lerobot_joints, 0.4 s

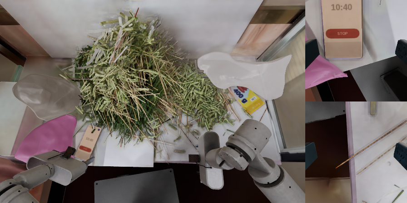R joints -67 58 62 -108 41 111 -43, 331 -355 89, 0 -1 -100, 98 -20 0, 94. L joints -99 -107 137 -94 11 96 -18, 423 133 75, 26 -14 -96, -46 -89 0, 94. Torso joints 283. Base. Camera 352 -191 776, 35 -2 -94, -15 -99 -3
{"right_j1.pos": -66.6, "right_j2.pos": 57.6, "right_j3.pos": 62.2, "right_j4.pos": -108.4, "right_j5.pos": 41.4, "right_j6.pos": 111.4, "right_j7.pos": -43.2, "right_grip.pos": 100, "left_j1.pos": -99.0, "left_j2.pos": -107.2, "left_j3.pos": 137.1, "left_j4.pos": -94.1, "left_j5.pos": 10.7, "left_j6.pos": 96.5, "left_j7.pos": -18.2, "left_grip.pos": 100, "t1.pos": 283.1, "forward.pos": 0.0, "left.pos": 0.0, "turn_left.pos": 0.0}

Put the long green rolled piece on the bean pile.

{"right_j1.pos": -66.6, "right_j2.pos": 57.6, "right_j3.pos": 62.2, "right_j4.pos": -108.4, "right_j5.pos": 41.4, "right_j6.pos": 111.4, "right_j7.pos": -43.2, "right_grip.pos": 100, "left_j1.pos": -99.0, "left_j2.pos": -107.2, "left_j3.pos": 137.1, "left_j4.pos": -94.1, "left_j5.pos": 10.7, "left_j6.pos": 96.5, "left_j7.pos": -18.2, "left_grip.pos": 100, "t1.pos": 283.0, "forward.pos": 16.6, "left.pos": 3.7, "turn_left.pos": 0.4}
